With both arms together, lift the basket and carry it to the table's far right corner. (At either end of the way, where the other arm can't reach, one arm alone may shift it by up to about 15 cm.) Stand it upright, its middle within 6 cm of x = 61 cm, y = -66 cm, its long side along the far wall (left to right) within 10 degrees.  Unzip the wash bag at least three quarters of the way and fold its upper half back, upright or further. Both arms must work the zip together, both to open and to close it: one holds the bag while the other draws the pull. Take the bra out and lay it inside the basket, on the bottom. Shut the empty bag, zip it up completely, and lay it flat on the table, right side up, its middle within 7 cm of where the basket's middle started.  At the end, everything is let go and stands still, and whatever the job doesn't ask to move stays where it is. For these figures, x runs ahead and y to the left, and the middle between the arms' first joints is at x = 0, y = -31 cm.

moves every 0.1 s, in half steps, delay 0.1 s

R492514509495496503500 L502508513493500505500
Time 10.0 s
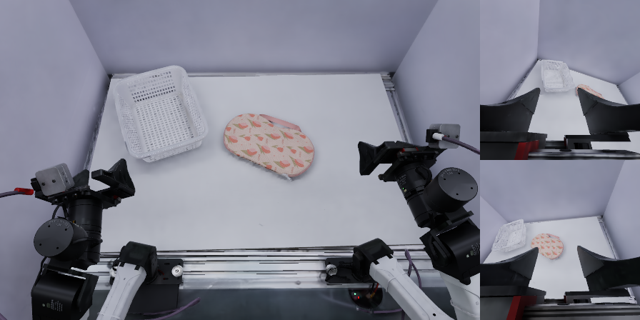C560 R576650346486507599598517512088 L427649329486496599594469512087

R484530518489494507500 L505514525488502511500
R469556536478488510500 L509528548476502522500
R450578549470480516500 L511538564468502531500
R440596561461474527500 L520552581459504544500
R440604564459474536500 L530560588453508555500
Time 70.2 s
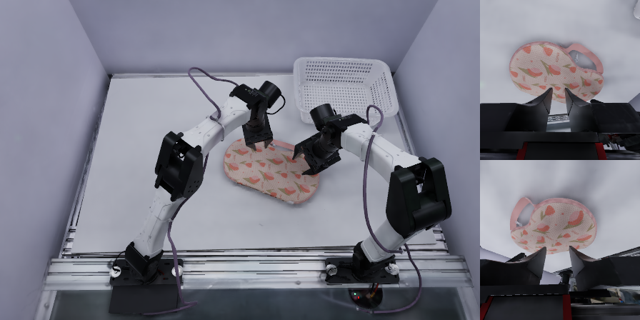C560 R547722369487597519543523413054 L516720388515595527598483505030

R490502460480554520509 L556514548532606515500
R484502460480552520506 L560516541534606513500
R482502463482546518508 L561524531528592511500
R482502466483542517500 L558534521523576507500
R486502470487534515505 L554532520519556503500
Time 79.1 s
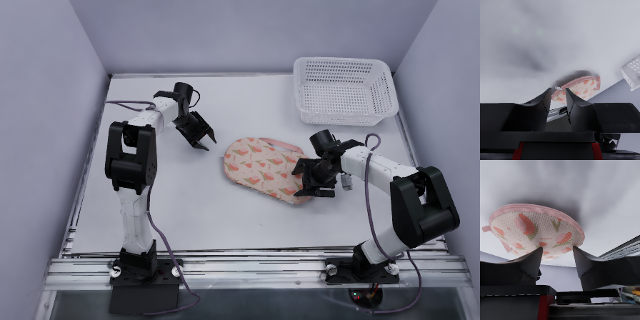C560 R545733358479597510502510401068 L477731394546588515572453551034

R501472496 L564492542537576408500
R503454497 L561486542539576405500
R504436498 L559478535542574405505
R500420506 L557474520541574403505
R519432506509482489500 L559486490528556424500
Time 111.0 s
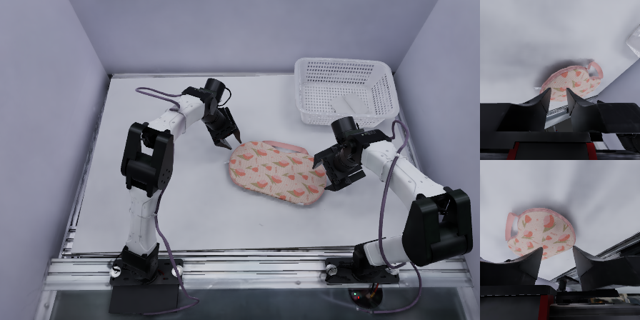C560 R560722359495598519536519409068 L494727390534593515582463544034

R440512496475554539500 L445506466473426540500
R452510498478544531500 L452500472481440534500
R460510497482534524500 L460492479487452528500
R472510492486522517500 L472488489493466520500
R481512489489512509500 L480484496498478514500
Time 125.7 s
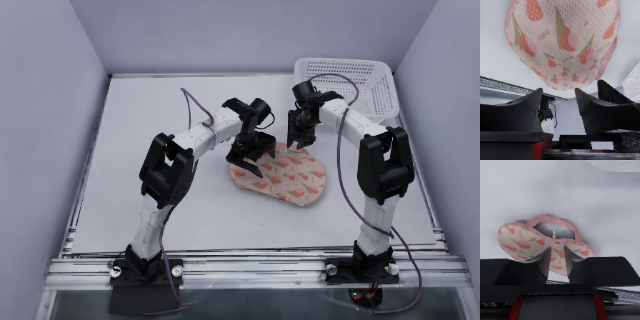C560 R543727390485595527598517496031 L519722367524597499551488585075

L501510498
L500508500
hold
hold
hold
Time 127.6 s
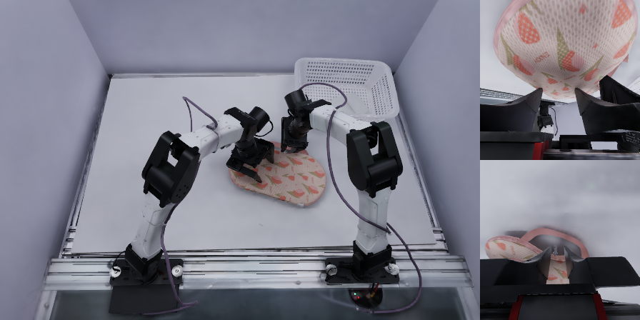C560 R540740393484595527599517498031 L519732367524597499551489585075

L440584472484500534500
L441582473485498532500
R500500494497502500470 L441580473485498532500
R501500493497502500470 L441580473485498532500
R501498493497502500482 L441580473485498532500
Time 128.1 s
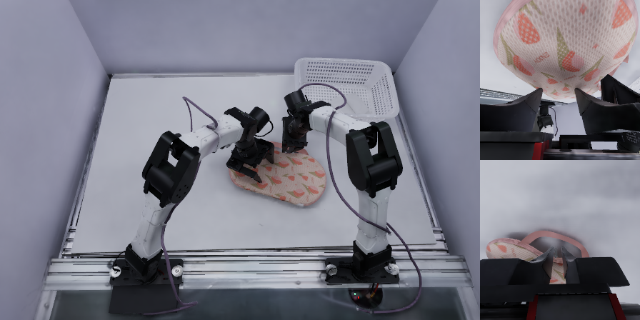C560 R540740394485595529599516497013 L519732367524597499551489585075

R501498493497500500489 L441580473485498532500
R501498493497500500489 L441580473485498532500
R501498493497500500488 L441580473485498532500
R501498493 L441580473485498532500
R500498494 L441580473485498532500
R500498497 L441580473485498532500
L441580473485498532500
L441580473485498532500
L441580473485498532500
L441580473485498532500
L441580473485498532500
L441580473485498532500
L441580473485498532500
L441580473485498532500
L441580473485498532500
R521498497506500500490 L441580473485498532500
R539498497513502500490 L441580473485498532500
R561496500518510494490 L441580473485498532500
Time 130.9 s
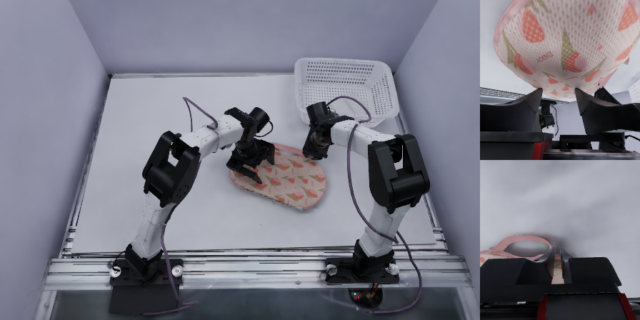C560 R561739386506593537591510461013 L519732366525597497553489584075

R591502452499542473490 L440580481489494535500
R572502465500530476490 L439580482489494535500
R555502482500520479490 L439580482490494533500
R545504494500512479518 L441580483490494533500
R540504503500508479518 L439580482490494533500
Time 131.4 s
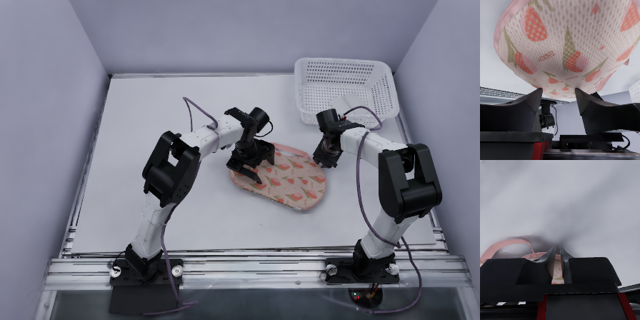C560 R568739380515593534584507446013 L519732366525597496553490584075

R537504503501504480516 L439580482490494533500
R526502509503502487500 L439580482489494535500
R521502513505502488500 L441580483490494533500
R518500513505502491500 L439580482490494533500
R512500513504500493500 L439580482489494535500
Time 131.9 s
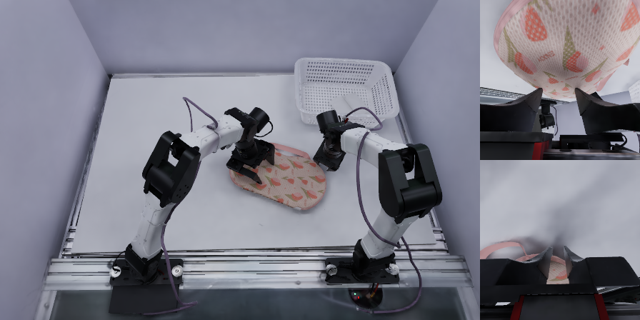C560 R572739379521592532583501444030 L519732366525597496553490584075

R512498513502500494500 L439580482489494535500
R511496515 L439580482490494533500
R514480517 L439580482490494533500
R514466520 L439580482489494535500
R510462522505462504500 L439580482489494535500
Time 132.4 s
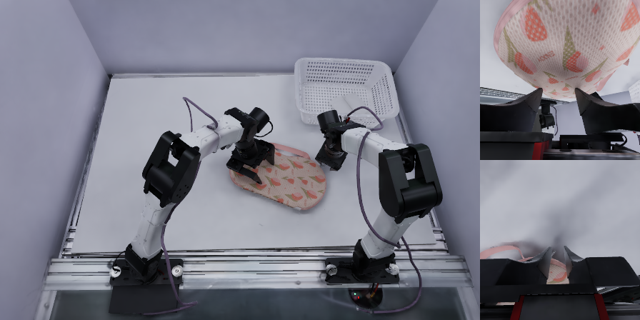C560 R575739379525591532583497444030 L519732366525597496553490584075

R499460526511426509500 L439580482490494533500
R489462522512392513500 L441580483490494533500
R478462523517374517500 L439580482489494535500
R469466524517364520500 L439580482489494535500
R462470523519358521500 L441580483490494533500
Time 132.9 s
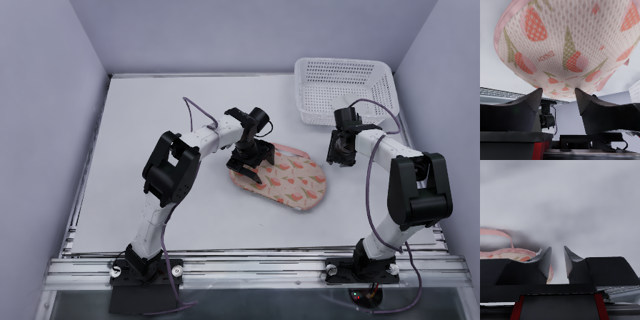C560 R580734379506592540599499488030 L519732366525597496553490584075

R457474516519354521500 L439580482490494533500
R452474509520352523500 L439580482489494535500
R448472505522352524500 L439580482489494535500
R446470501520352525500 L439580482489494535500
R445470503519354527500 L439580482490494533500
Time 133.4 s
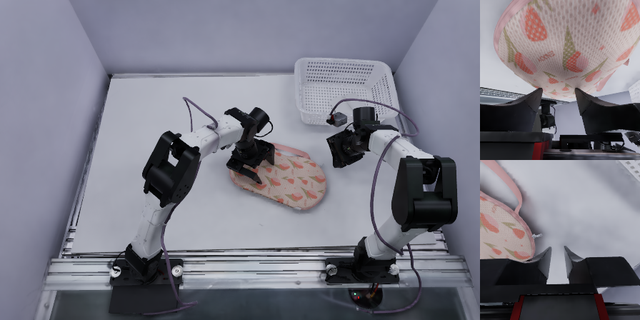C560 R580733378472590533579503561030 L519732366525597496553490584075

R447474497516354527500 L439580482490494533500
R447476489513366527500 L439580482489494535500
R449478483512380529500 L439580482489494535500
R453476481509404529500 L439580482489494535500
R457476482508424528500 L439580482490494533500
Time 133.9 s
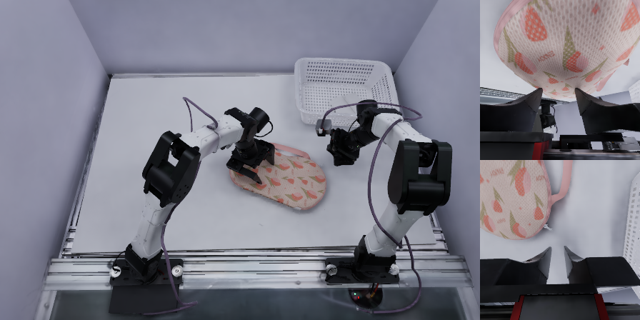C560 R577732378453588506517502599030 L519732366525597496553490584075

R462478489505452525500 L439580482490494533500
R464478496503472524500 L439580482489494535500
R466480500502486523500 L439580482489494535500
R466480505502494523500 L439580482490494533500
R467482508502496523500 L439580482490494533500
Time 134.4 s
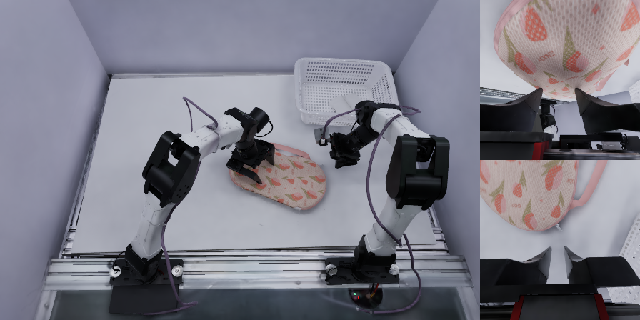C560 R577731375451587497497502600030 L519732366525597496553490584075

R467482508500498524500 L439580482489494535500
R469484508500500521500 L439580482489494535500
R473488503500500518500 L439580482490494533500
R480490502500502513500 L439580482490494533500
R486492501499502510500 L439580482489494535500
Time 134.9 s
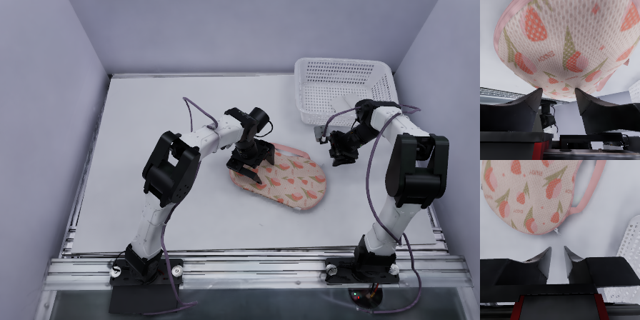C560 R574730376445583497495501600030 L519732366525597496553490584075

R492496501 L439580482489494535500
R496498502 L439580482489494535500
L439580482489494535500
L439580482490494533500
L439580482490494533500
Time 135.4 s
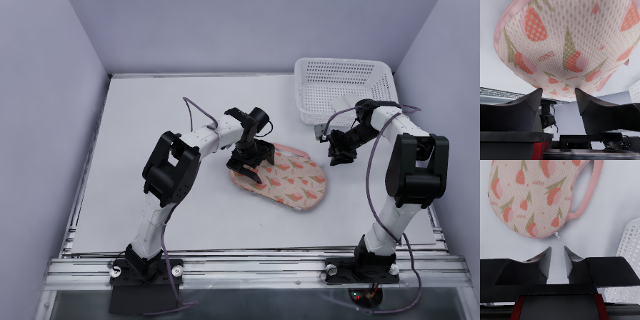C560 R572729376442581497496501600030 L519732366525597496553490584075

L439580482489494535500
L439580482489494535500
L439580482489494535500
L439580482490494533500
L439580482490494533500
R499510502500502497500 L439580482489494535500
R493520502500506494500 L439580482489494535500
R486536504499510492500 L439580482489494535500
R480552502499514489500 L439580482490494533500
R478558495498510490500 L439580482489494535500
R482556493499506492500 L439580482489494535500
R491538498502504494500 L439580482490494533500
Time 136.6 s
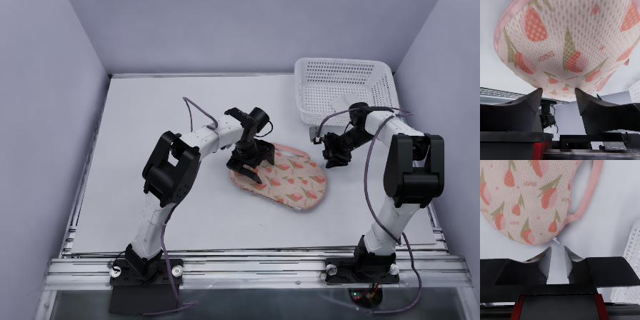C560 R569735377444583500502502600030 L519732366525597496553490584075

R495528496502502494500 L439580482490494533500
R495518496 L439580482489494535500
R495514496 L439580482489494535500
R497512495 L439580482489494535500
R495512493 L439580482490494533500
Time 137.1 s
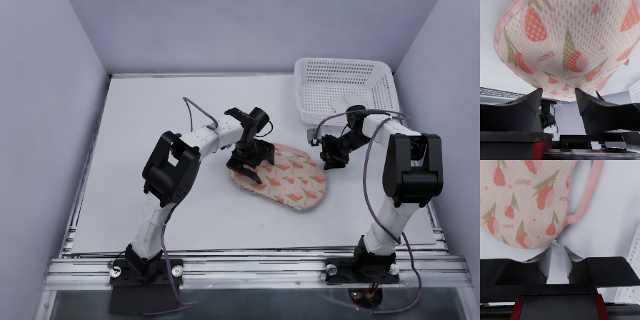C560 R569737377444583501504501600030 L519732366525597496553490584075

R495512493 L441580483490494533500
R497510495 L439580482489494535500
R500504494500500497471 L439580482489494535500
R501500498500500497471 L439580482490494533500
R501498498500500500482 L439580482489494535500
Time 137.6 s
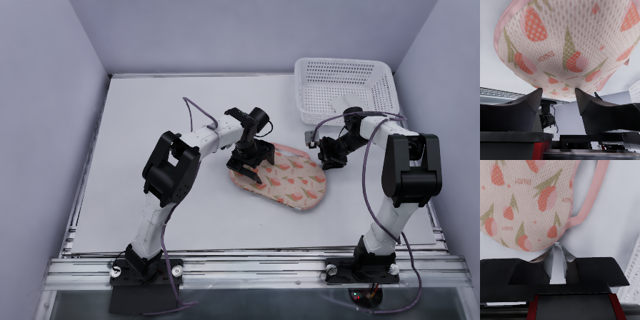C560 R569739376446584500503501600012 L519732366525597496553490584075

R503498500501500498489 L439580482489496535500
R502498501501500498489 L439580482489496535500
R503498500501500498489 L439580482489496535500
L439580482489496535500
L439580482489496535500
L439580482489496535500
L439580482489496535500
L439580482489496535500
L439580482489496535500
L439580482489496535500
L439580482489496535500
R511498484500502506490 L439580482489496535500
R521498466501504508490 L439580482489496535500
R526498451501518511490 L439580482489496535500
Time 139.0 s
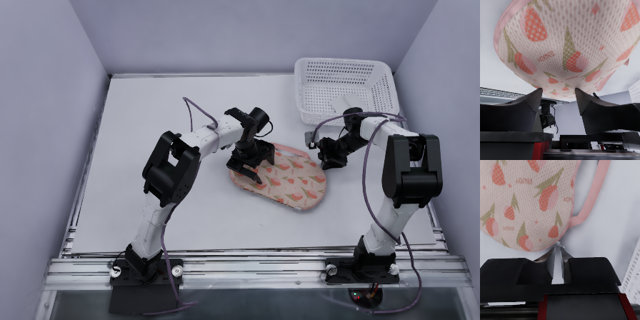C560 R569739375446584502504501600012 L519732366525597496553490584075

R521496444501528514490 L439580482489496535500
R513496445503538515490 L439580482489494535500
R505494451503544515490 L439580482489494535500
R497494455503556515490 L439580482489496535500
R493492459503568515490 L439580482489496535500
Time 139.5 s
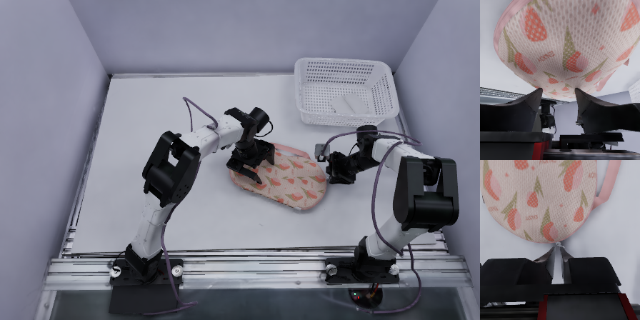C560 R573739361445582514523499597012 L519732366525597496553490584075

R489492464503576515490 L439580482489496535500
R486490467503580515490 L439580482489494535500
R485494469501584514490 L439580482489496535500
R482496466500584513490 L439580482489496535500
R478498468500584513490 L439580482489496535500
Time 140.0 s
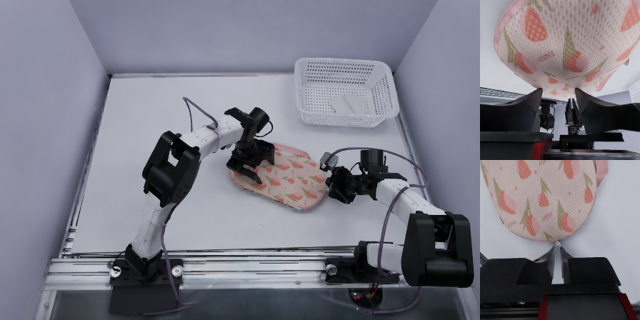C560 R570738350452578541561496579012 L519732366525597496553490584075

R476498469498582514490 L439580482489494535500
R474498469498582514490 L439580482490496533500
R474498472500582513490 L439580482489496535500
R471498472500584513490 L439580482489496535500
R470498474500586513490 L439580482489494535500
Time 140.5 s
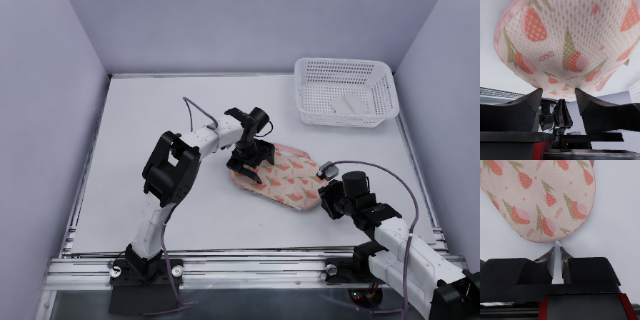C560 R563738342469574560586495550012 L519732366525597496553490584075

R467496480502590513490 L439580482489494535500
R466496484505592512490 L439580482489496535500
R461492493507588511490 L439580482489496535500
R456486499509580511490 L439580482489496535500
R451486505509562511490 L439580482489496535500
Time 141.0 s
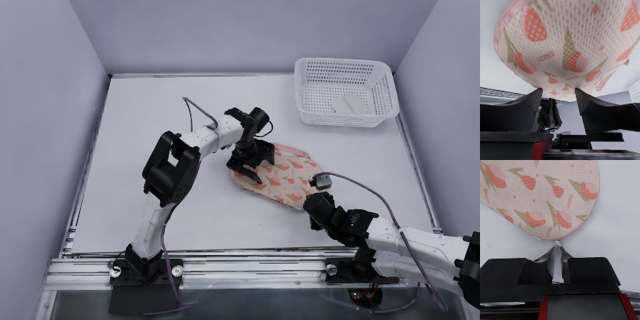C560 R554739336493574567599496514012 L519732366525597496553490584075

R446482514509542511490 L439580482489496535500
R443484517508528509490 L439580482489494535500
R438482518507518511490 L439580482489496535500
R446482517508512509490 L439580482489494535500
R460482516508508509490 L439580482489494535500
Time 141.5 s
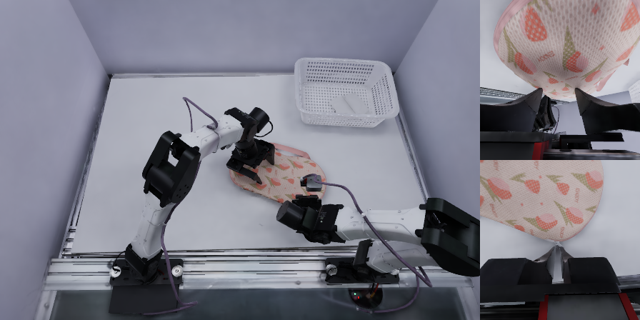C560 R547740336505574568600495498012 L519732366525597496553490584075

R471482515508506509490 L439580482489496535500
R473482516508504509490 L439580482489496535500
R473482516508504509490 L439580482489494535500
R473482516508504509490 L439580482489494535500
R474482515506504508490 L439580482489494535500
R474484515506504508490 L439580482489496535500
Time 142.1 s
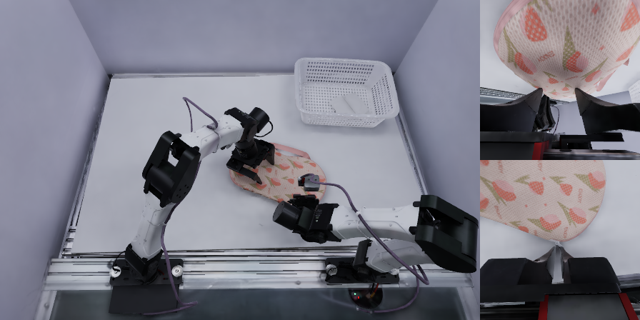C560 R546739336505573568600495497012 L519732366525597496553490584075

R477486512506502508490 L439580482489496535500
R481490510506502508490 L439580482489496535500
R484492510505500510490 L440580481489496535500
R485492508503500508490 L440580481489496535500
R485492508503500508490 L440580481489496535500
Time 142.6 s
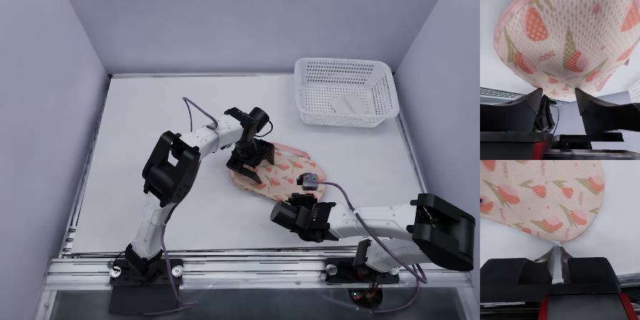C560 R545739337506572569600495496012 L519732366525597497553489584075

R486494507503500508490 L440580481489496535500
R486494507503500508490 L440580481489496535500
R488494505502500507490 L442580479489496535500
R490496505 L442580479489496535500
R495496503 L443580477489496535500
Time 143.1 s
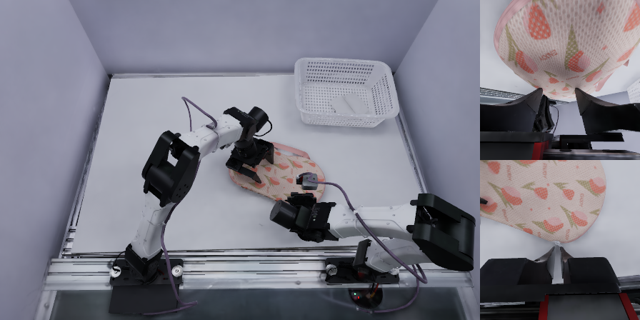C560 R544738338504572570600498496012 L519732367525597497552489585076

R496496502 L444580476489496535500
L444580476489496535500
L444580476489496535500
L444580476489496535500
L444580476489496535500
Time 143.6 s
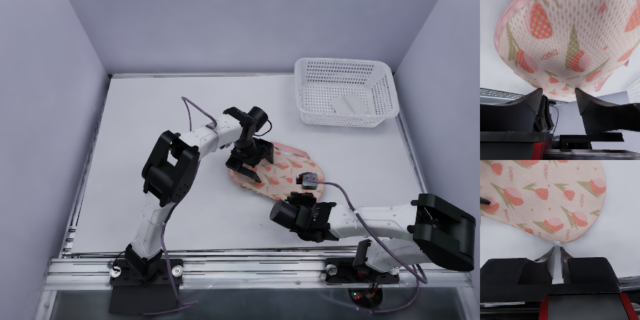C560 R544738338504571570600499496012 L519732367525597497552489585076

L444580476489496535500
L443580475489496535500
L443580475489496535500
R501502498498500499519 L443580475489496535500
R501502498500500500519 L443580475489496535500
R501502498498500499517 L443580475489496535500
R518510492497500492500 L444580473489496535500
R521512491495500490500 L444580473489496535500
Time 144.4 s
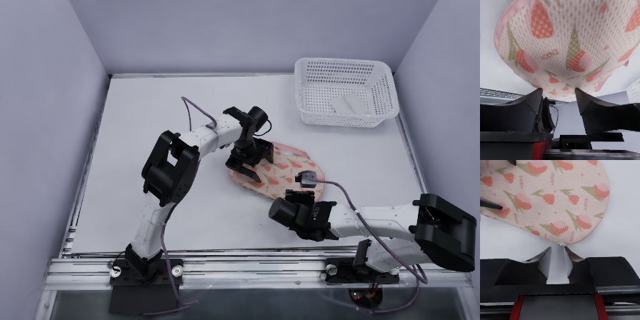C560 R541736339501570571600503496030 L519732367525597497552489585076

R521512491495500490500 L444580473489496535500
R519512490495500490500 L443580475489496535500
R519506490495500490500 L443580475489496535500
R519498487497500492500 L443580475489496535500
R517466480497500492500 L443580475489496535500
R518436473497500492500 L443580475489496535500
R516412466497500492500 L443580475489496535500
